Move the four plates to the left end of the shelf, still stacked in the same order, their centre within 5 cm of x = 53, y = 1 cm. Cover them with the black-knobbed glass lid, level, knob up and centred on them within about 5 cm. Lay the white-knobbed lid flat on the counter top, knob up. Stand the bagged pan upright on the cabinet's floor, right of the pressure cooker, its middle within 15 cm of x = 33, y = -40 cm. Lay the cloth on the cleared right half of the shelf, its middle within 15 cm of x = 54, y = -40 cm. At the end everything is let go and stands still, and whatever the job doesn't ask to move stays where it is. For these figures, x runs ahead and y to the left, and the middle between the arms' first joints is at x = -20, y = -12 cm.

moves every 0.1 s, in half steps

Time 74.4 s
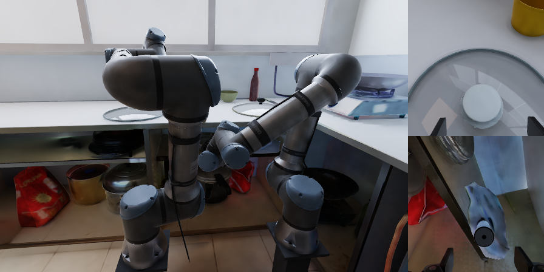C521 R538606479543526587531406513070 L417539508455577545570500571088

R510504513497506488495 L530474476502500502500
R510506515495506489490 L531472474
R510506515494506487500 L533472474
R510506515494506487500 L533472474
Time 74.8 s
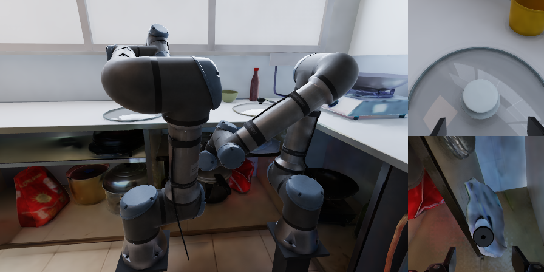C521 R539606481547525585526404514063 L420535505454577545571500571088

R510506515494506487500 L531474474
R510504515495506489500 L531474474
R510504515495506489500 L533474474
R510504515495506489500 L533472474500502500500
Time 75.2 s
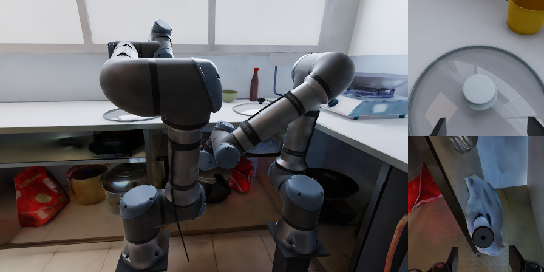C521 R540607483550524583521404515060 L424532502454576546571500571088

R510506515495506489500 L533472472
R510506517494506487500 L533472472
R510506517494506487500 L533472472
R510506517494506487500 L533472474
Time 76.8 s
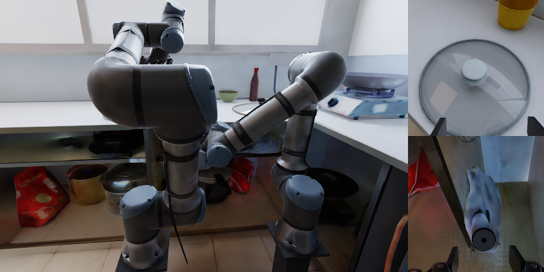C521 R542608486556523580514403518060 L440520489455576547572500569088

L533472472
L527474475
L527474475500502500500
L527474475
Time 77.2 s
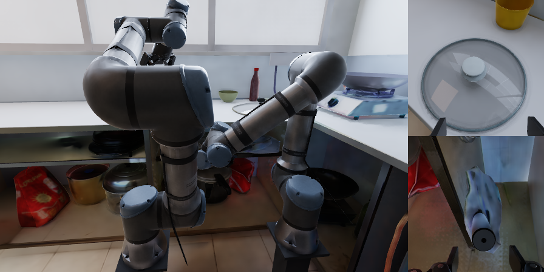C521 R542608486556523580514403518060 L443517486455576547573500569088

L529472473502504500500
L529472473
L529472471
L529470471500504500500
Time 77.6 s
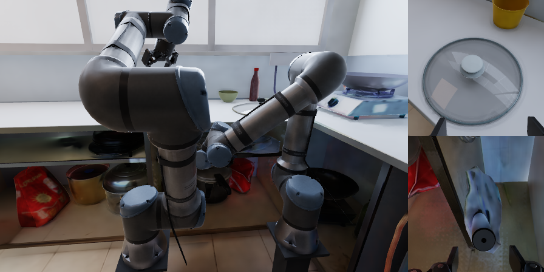C521 R542608486556523580514403518060 L446514483456576548574500568088

L524476477
L524476477
L524476477500504500500
L525474475
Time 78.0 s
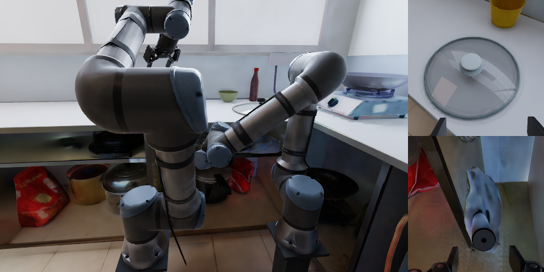C521 R542608486556523580514403518060 L449511480457576548575500567088

L527472473
L527470471502504500500
L527472473
L527472473500506500500
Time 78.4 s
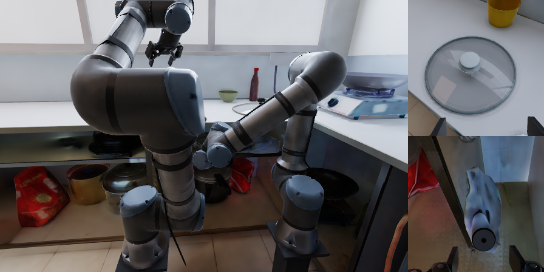C521 R542608486556523580514403518060 L452508477457576549576500565088

L527472473
L527470471500506500500
L527470471
L527470471500506500500
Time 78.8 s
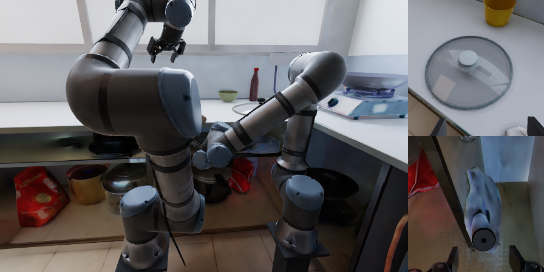C521 R542608486556523580514403518060 L456504474459576550577500564088

L523474473
L523474473500506500500
L523472473
L523470471500506500500
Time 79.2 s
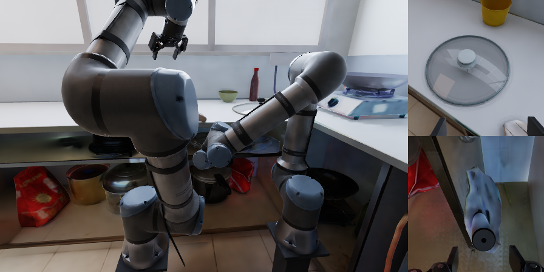C521 R542608486556523580514403518060 L459501471460576551579500562088

L525470471500506500500
L525470471500506500500
L522476477
L520476478500506500500
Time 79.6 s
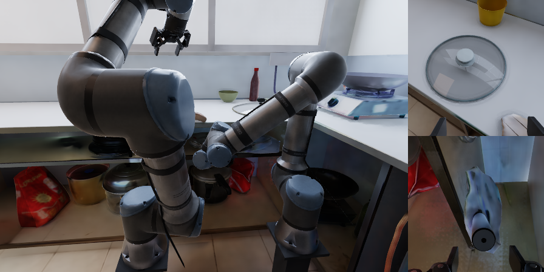C521 R542608486556523580514403518060 L462497467461576552580500560088

L521474475500506500500
L521472473500506500500
L523470471500508500500
L525470471500508500500
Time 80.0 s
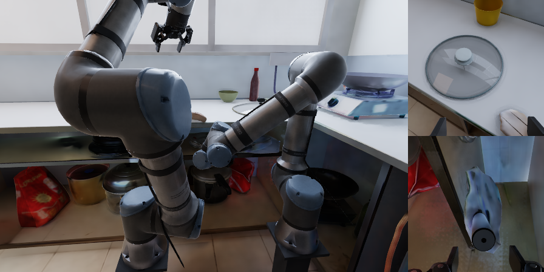C521 R542608486556523580514403518060 L464494464463576553582500557088

L520476478500506500500
L520476478500506500500
L520476478500506500500
L519474476500506500500
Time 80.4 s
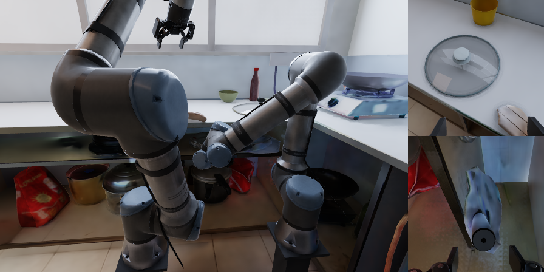C521 R542608486556523580514403518060 L467491461464576554584500555088

L521472473500508500500
L523470471500508500500
L518476478500506500500
L517476476500506500500
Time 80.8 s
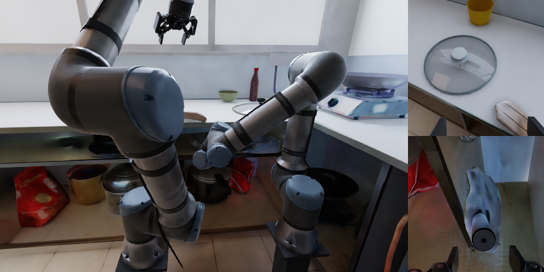C521 R542608486556523580514403518060 L469488458466576555585500552088

L519476476500506500500
L521472473500508500500
L523470471500508500500
L523470471500508500500
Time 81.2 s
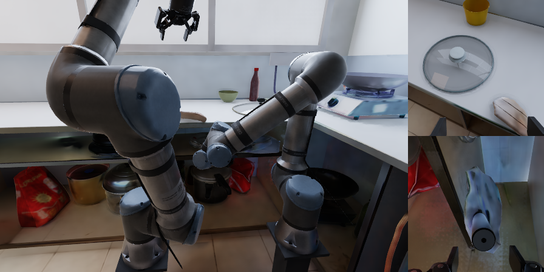C521 R542608486556523580514403518060 L472484454468576556587500550088

L518476478500506500500
L518476478500506500500
L518476478500506500500
L519472474500508500500
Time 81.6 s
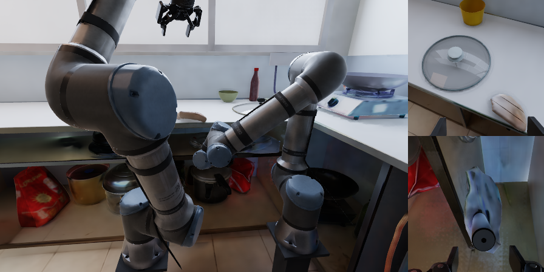C521 R542608486556523580514403518060 L474481452469576557588500547088

L521470471500508500500
L523470471500508500500
L518476478500506500500
L518476478500506500500
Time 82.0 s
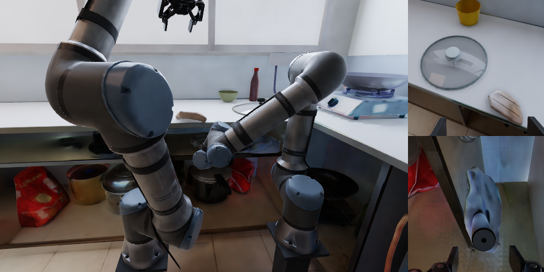C521 R542608486556523580514403518060 L476478449471576558590500544088

L518476478500506500500
L519476476500508500500
L519476476500508500500
L520476478500508500500
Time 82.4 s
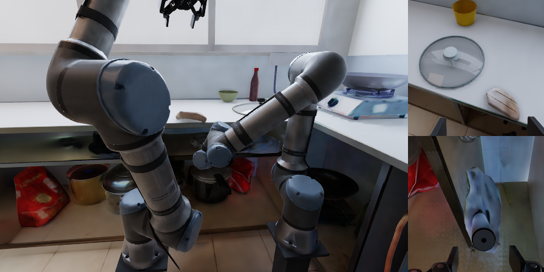C521 R542608486556523580514403518060 L478475445473576559591500541088

L518478480500506500500
L514480482
L512482484500504500500
L512484484
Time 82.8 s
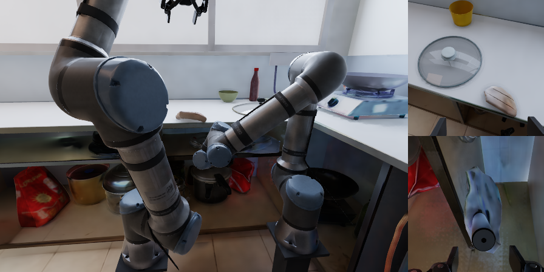C521 R542608486556523580514403518060 L480473443475576559592500539088

L511486487500504500500
L511486487
L509488489
L509488489500504500500
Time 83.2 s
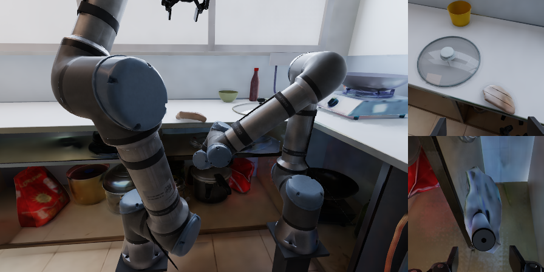C521 R542608486556523580514403518060 L481471441475577560593500538088

L509490491
L507490491
L507492493
L505492493
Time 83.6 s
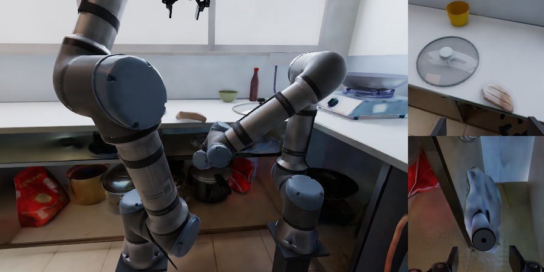C521 R542608486556523580514403518060 L482470440476577560593500537088

L505492493
L506494495500502500500
L506494495
L506494495
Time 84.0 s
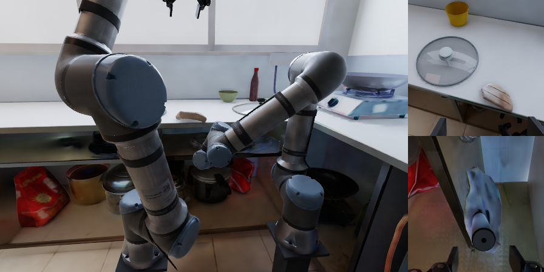C521 R542608486556523580514403518060 L483469440476577560593500536088

L504494496
L504494496
L504494496
L504494496500502500500
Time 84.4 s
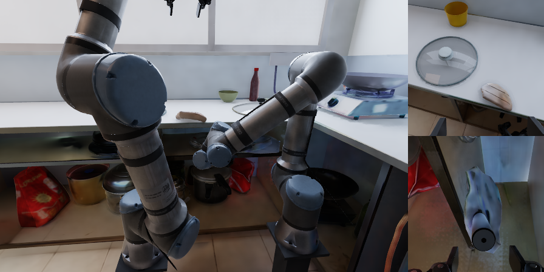C521 R542608486556523580514403518060 L483468439477577560593500536088

L506496495
L506496495
L504496496
L504496498
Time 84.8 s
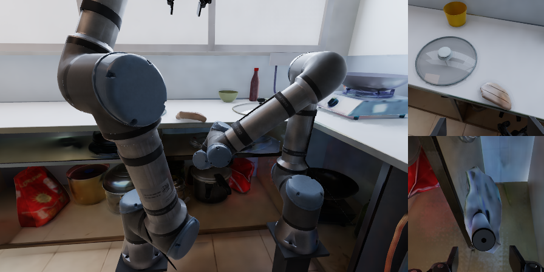C521 R542608486556523580514403518060 L484468438477577560594500535088

hold
hold
hold
hold
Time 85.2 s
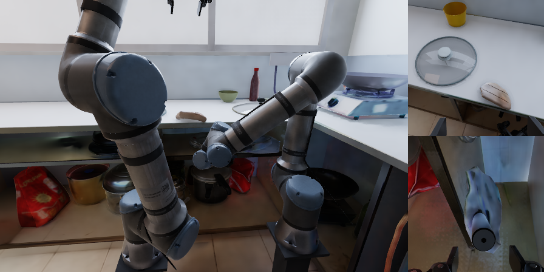C521 R542608486556523580514403518060 L484467438477577560594500535088

hold
R507502509
R514504520
R520506530
R524508535
R527508539
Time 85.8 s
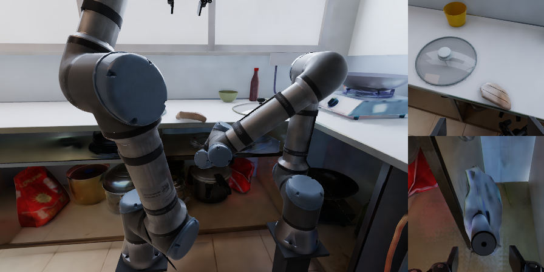C521 R544608488556523580514403518060 L484467438477577560594500535088

R526508537
R526508537
R524508535
R524508533
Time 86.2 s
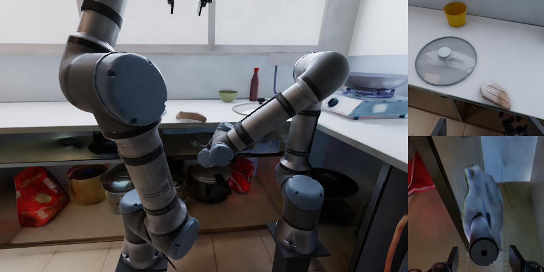C521 R547609493556523580514403518060 L484467438477577560594500535088

R522508532
R522508530
R519508528
R517506524
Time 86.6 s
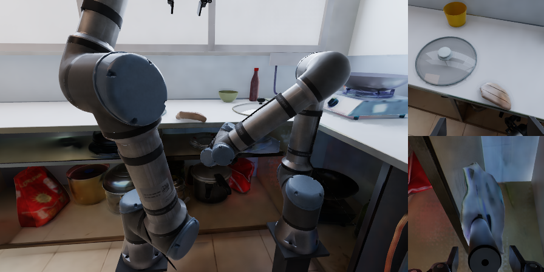C521 R550610497556523580514403518060 L484467438477577560594500535088

R517506522
R514504520
R514504518
R512504517
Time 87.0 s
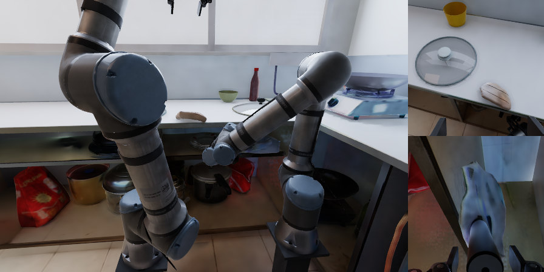C521 R551611499556523580514403518060 L484467438477577560594500535088

R512504515
R510504513
R510504513
R507504511
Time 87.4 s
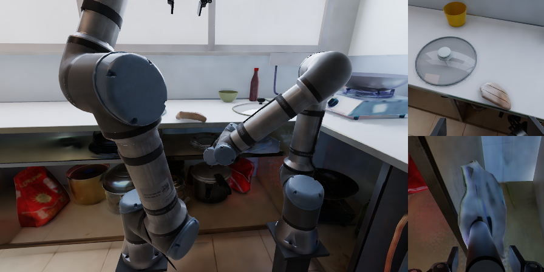C521 R553611501556523580514403518060 L484467438477577560594500535088

R507504511
R507504509
R507502509
R507502507
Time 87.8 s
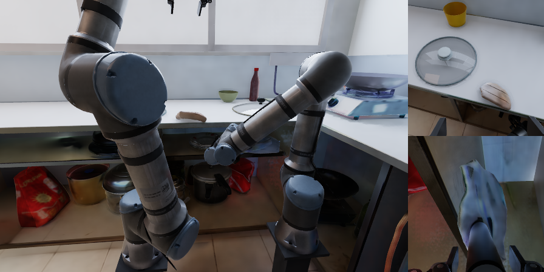C521 R553612502556523580514403518060 L484467438477577560594500535088

R505502507
R505502507
R505502507
R505502507
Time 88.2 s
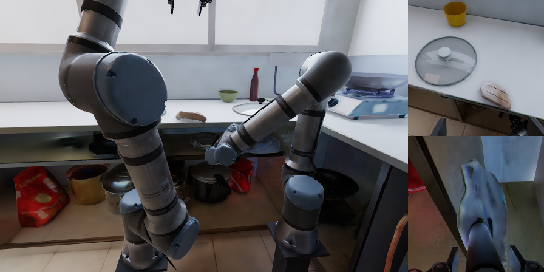C521 R554612503556523580514403518060 L484467438477577560594500535088

R505502507
R505502507
R505502507
R505502507
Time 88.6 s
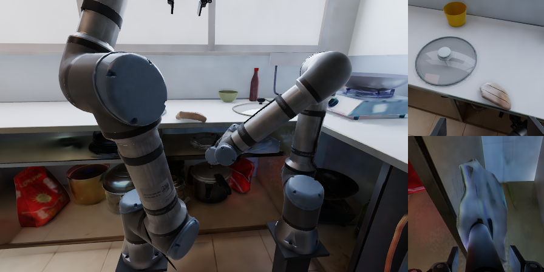C521 R554612504556523580514403518060 L484467438477577560594500535088

R505502506500500500460
R504502504500500500460
R502502502500500500460
hold
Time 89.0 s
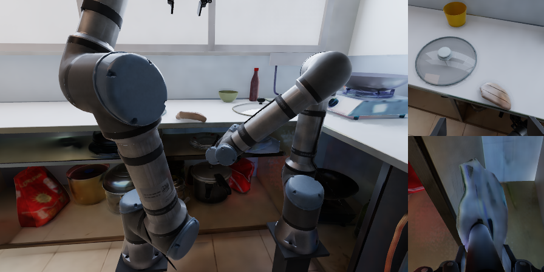C521 R555612504556523580514403518043 L484467438477577560594500535088

R502500500502500500460
R500500500502500500460
R500500500502500500460
R500500500500500500460
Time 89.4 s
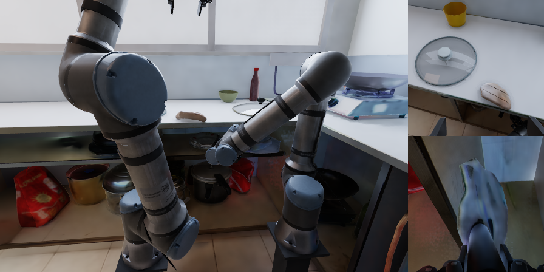C521 R555612504556522580514403518040 L484467438477577560594500535088

hold
hold
hold
hold
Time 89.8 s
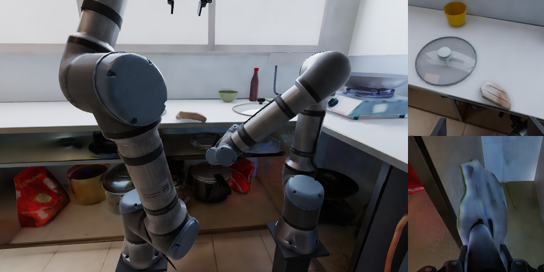C521 R555613504556522580514403518040 L484467438477577560594500535088

hold
hold
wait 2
R500488500
R500476500
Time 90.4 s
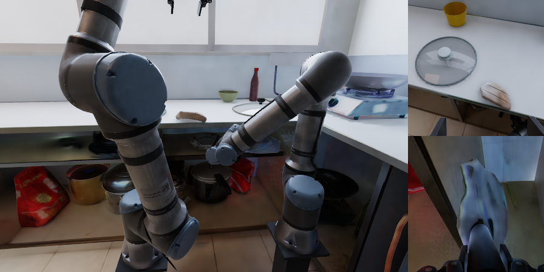C521 R555612504556523580514403518040 L484467438477577560594500535088

R500464500
R500454500
R500462500
R500472500
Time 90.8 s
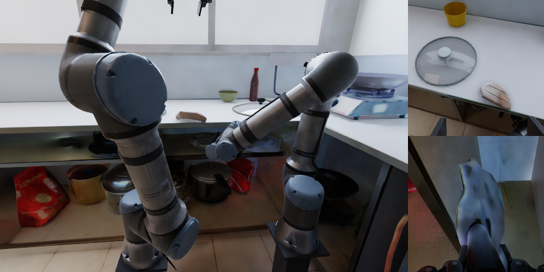C521 R555608504556523580514403518040 L484467438477577560594500535088

R500484502
R498490502
R498496502
hold
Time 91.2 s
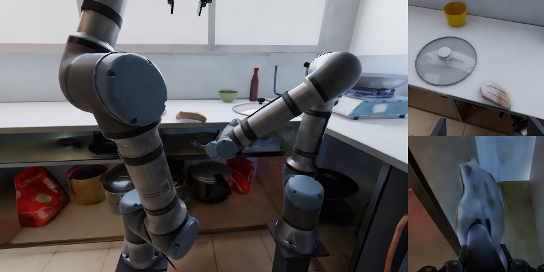C521 R555606504556523580514403518040 L484467438477577560594500535088

hold
hold
hold
hold
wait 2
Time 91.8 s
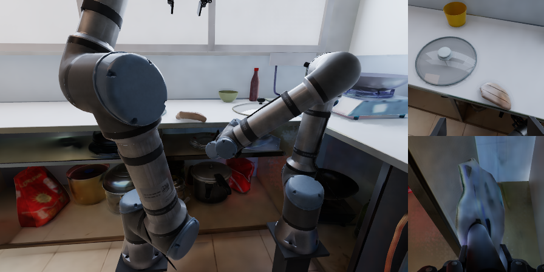C521 R555606505556523580514403518040 L484467438477577560594500535088

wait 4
R497498488
R491496477
R486496467
R481494460500502500490
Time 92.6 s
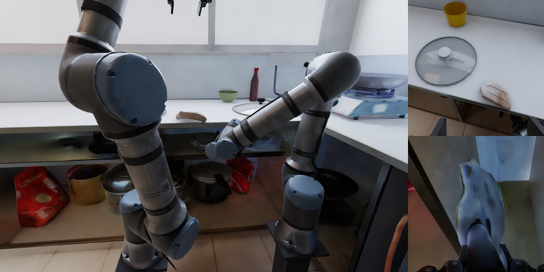C521 R555606503556523580514403518040 L484467438477577560594500535088

R479494456
R477494456
R477494454500504500490
R477494456
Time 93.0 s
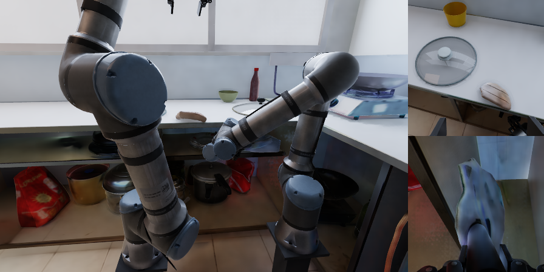C521 R552606497557523579514403518040 L484467438477577560594500535088

R479494456
R479494454500504500490
R479494454
R479494454500504500490
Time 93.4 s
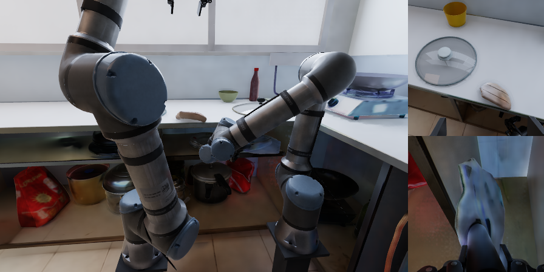C521 R549605492558523578514403518040 L484467438477577560594500535088

R477494454
R477494454500504500490
R477494454
R481496460500504500490
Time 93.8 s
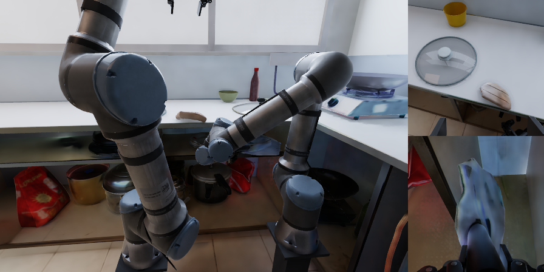C521 R547605486559523578514403518040 L484467438477577560594500535088

R481496460502506500490
R479496460502510500490
R479498458500512500490
R477498456500512500490
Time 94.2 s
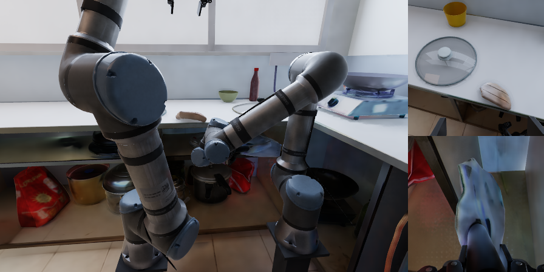C521 R544604482562522576515403517040 L484467438477577560594500535088

R477498454500512500490
R482498464500510500490
R480500464500516500490
R478502464500522500490
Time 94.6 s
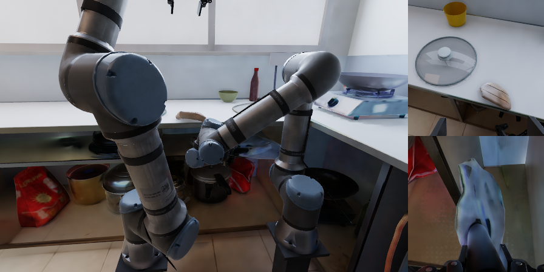C521 R542604477565523572516403516040 L484467438477577560594500535088

R478504462500528500490
R476510465500538500490
R476514469500548500490
R479522472500550500490
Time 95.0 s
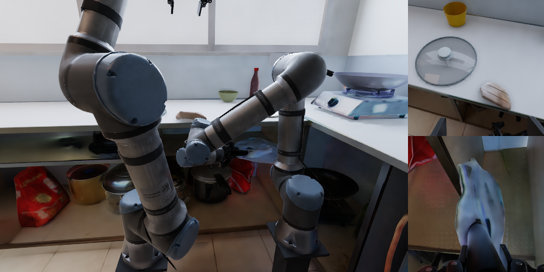C521 R539605473575523562518403514040 L484467438477577560594500535088

R481530476500548498490
R483532478500542498490
R488538481500534498490
R490540483500528500490
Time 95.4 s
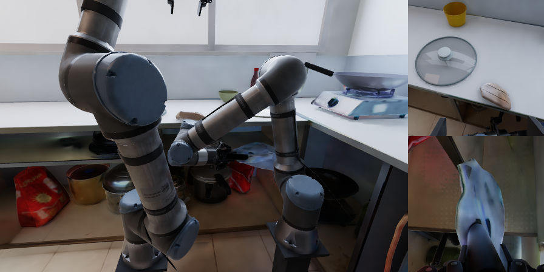C521 R537609470585522548520403510040 L484467438477577560594500535088

R494544485500524500490
R494546485500522500490
R496540486500518500490
R497540488500514500490
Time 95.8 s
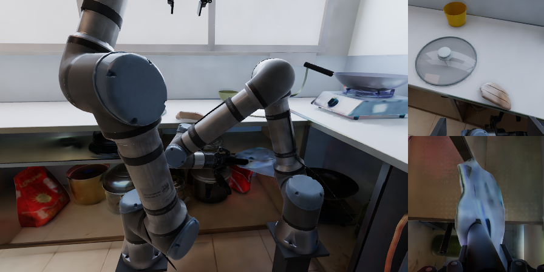C521 R536615469589523540521403508040 L484467438477577560594500535088

R499540488500510500490
R499544488500508500490
R499546488500508500490
R501548488500508500490
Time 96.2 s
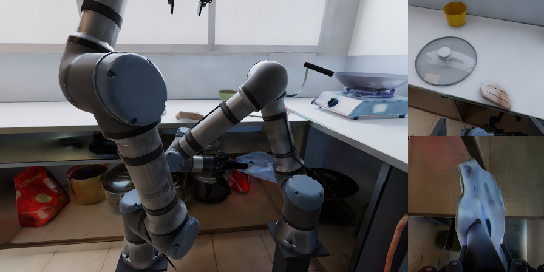C521 R536620467590523536521403508040 L484467438477577560594500535088

R503548488500508500490
R503538490500506500490
R503538490
R503540492500504498490
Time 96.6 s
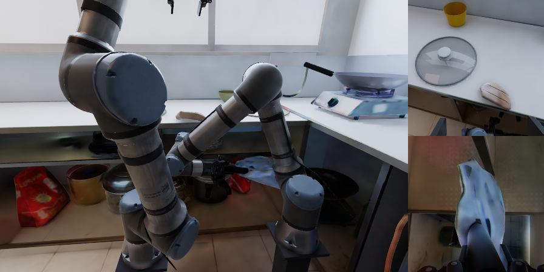C521 R536625466591523534522403507040 L484467438477577560594500535088

R503542490
R503546490500504498490
R503546490
R503548490
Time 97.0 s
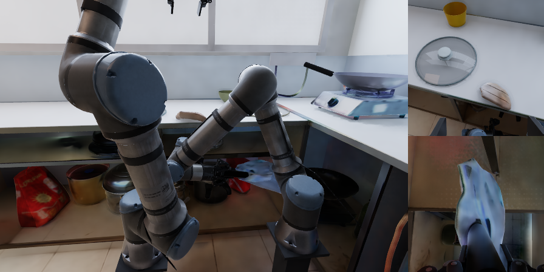C521 R537630465592522533521403507040 L484467438477577560594500535088

R503548490502504500490
R503546490
R503546490
R503546490
